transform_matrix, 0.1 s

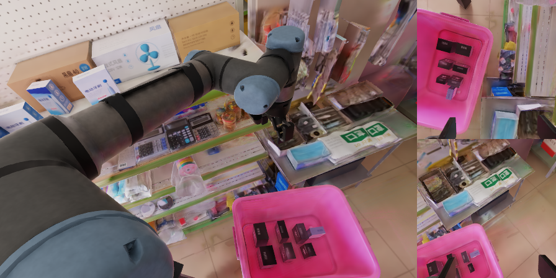R 378 -357 142, 49 -1 -87, 2 -100 2, 88. L 504 20 -76, 0 0 -100, 76 65 0, 87. Camera 71 3 468, 53 31 -79, 31 -94 -16
right matrix: 0.869 0.020 0.494 0.378 0.027 -1.000 -0.007 -0.357 0.493 0.019 -0.870 0.142; gripper: 0.088
left matrix: -0.652 0.758 0.002 0.504 0.758 0.652 0.003 0.020 0.001 0.004 -1.000 -0.076; gripper: 0.087

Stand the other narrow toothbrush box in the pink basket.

left matrix: -0.728 0.686 0.002 0.464 0.686 0.728 0.003 0.105 0.001 0.004 -1.000 0.009
